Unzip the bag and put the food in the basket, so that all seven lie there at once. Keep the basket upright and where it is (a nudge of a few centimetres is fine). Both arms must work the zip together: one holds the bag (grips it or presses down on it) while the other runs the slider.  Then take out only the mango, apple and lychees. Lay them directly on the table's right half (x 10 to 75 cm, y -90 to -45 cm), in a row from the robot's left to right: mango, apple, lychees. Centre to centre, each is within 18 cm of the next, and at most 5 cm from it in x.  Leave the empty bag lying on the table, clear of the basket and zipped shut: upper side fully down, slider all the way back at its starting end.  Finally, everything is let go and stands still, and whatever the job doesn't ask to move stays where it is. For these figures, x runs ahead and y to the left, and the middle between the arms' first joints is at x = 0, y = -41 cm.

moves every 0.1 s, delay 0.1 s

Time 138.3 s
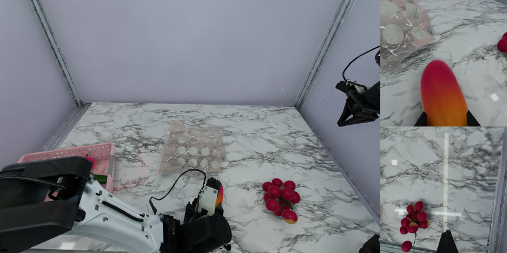C541 R617588356480595522598520503000 L528638321542544580590492457039

L517495498499504491500
L516498498499504492500
L515501498499504493500
L514502498499504493500
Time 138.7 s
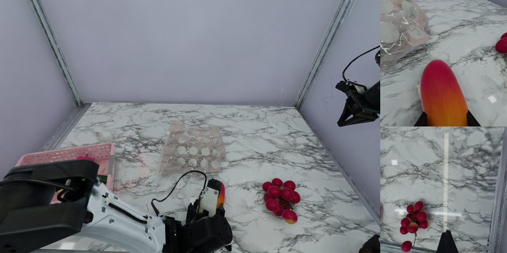C541 R617588356480595522598520503000 L529639321543542580590490457039

L513503498499504494500
L512503497498504495500
L511502497498504496500
L510502497498504497500
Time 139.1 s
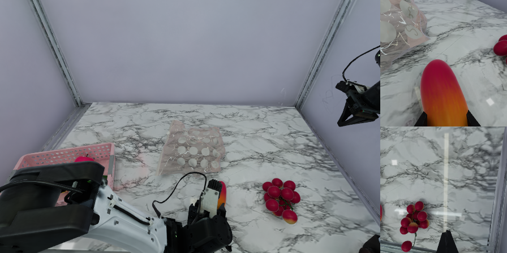C541 R617588356480595522598520503000 L530639321544540580589488457039

L509502497498504497500
L509502497498504497500
L509502496498504497500
L509502497498504497500
L507502497498504498500
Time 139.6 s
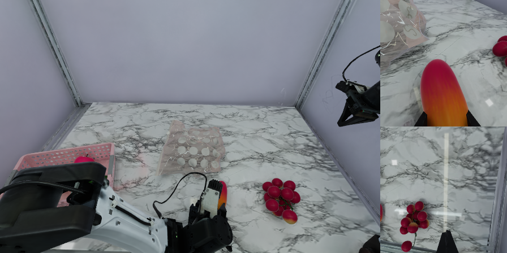C541 R617588356480595522598520503000 L531640321545539580589487457039

L505502497498503499500
L503502498498503500500
L501502499
hold
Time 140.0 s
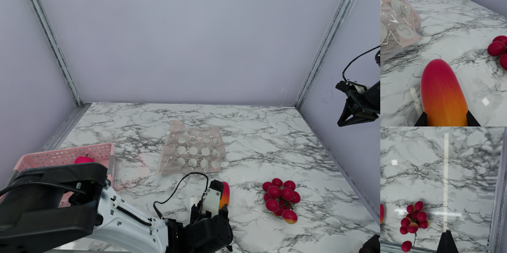C541 R617588356480595522598520503000 L533640321548539578588485454038

hold
L499501500500500501505
hold
hold
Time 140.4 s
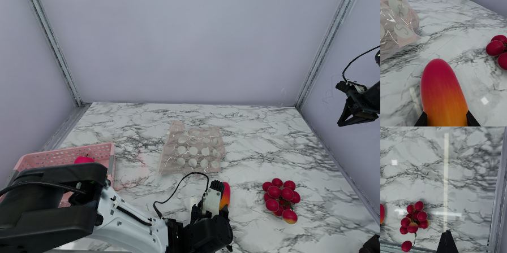C541 R617588356480595522598520503000 L533640321548540578587485454038

hold
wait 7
L499501500500499501540
L499501500500499500540
L499499501500499500530
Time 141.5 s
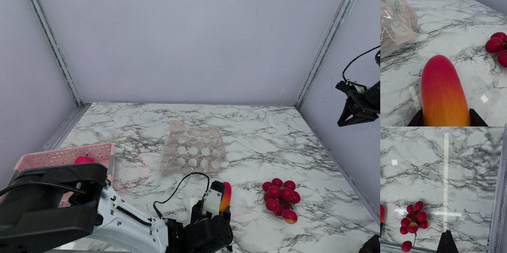C541 R617588356480595522598520503000 L533641320549542577587486453063

L500494503501498497500
L501492503501498496500
L500492503501498497500
L501492503501498497500
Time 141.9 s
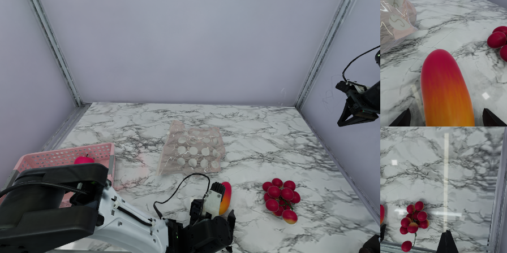C541 R617588356480595522598520503000 L533642320548543576587487452079

L501493502502498497500
L497482496502498497500
L492471489501498497500
L487460483501499497500
L483452476
L474446476
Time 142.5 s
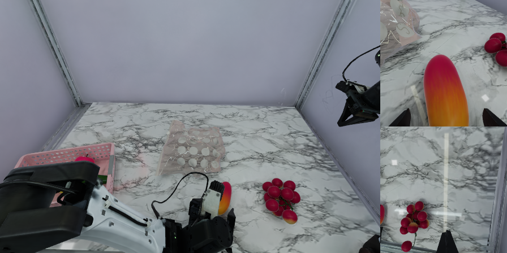C541 R617588356480595522598520503000 L532636318549541577587485453079

L466447479
L456460489496497504500
L451471498493495506500
L455486502492495508500
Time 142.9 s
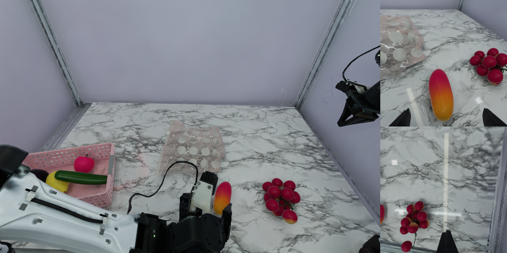C541 R617588356480595522598520503000 L524615312551539577586479454079

L451501507488494510500
L448509512485494512500
L447513515483493512500
L445511515481494511500
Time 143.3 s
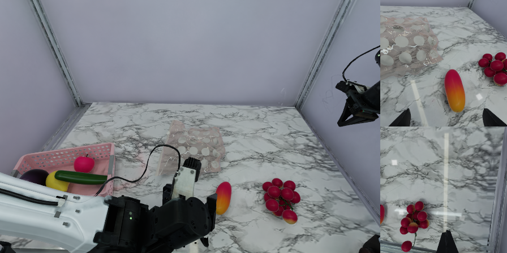C541 R617588356480595522598520503000 L514611315545547576589479460079

L446511512480494510500
L447512509480495510500
L446513509479495510500
L446513508478495510500
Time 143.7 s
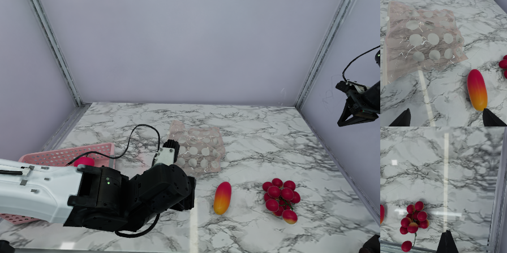C541 R617588356480595522598520503000 L501609321536560572593478471079

L449512506479496510500
L449510506478496509500
L451506505478496508500
L455502505479496506500
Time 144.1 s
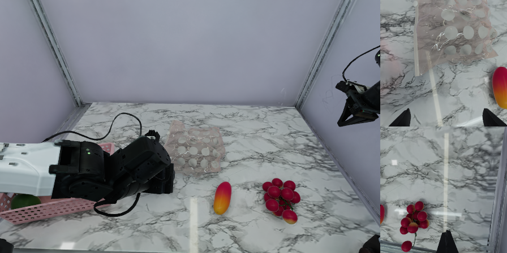C541 R617588356480595522598520503000 L486611327526574562597481483079

L457497505480496505500
L457496504480497505500
L458496503480498505500
L457496503479499506500
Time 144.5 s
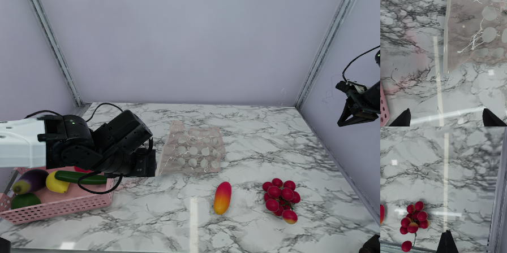C541 R617588356480595522598520503000 L473611332517584551598482496079

L457496502479499506500
L459496501479500505500
L458499501478499506500
L458503500477500506500
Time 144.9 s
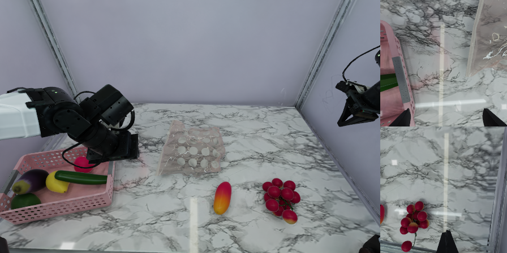C541 R617588356480595522598520503000 L460607338512591539599485506079

L460504499477500506500
L459504498476499506500
L459503498476499505500
L463503498477499504500
